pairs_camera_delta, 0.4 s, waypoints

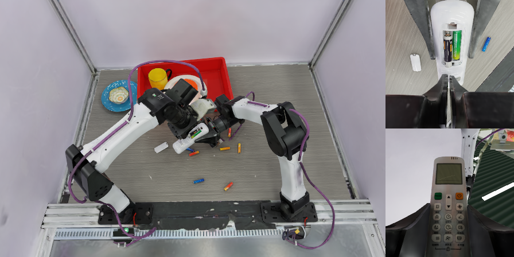R 5 27 876, -85 51 -15, 51 73 -44, 47. L -27 21 838, 38 28 88, 52 73 -45, 4. Camera 947, -4 -50 -86

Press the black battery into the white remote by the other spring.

R: position x=+0 y=+0 z=+0 grip=-11 | L: position x=-6 y=+7 z=+6 rotation rx=+0.0 ry=-0.6 rz=+1.1 grip=-1
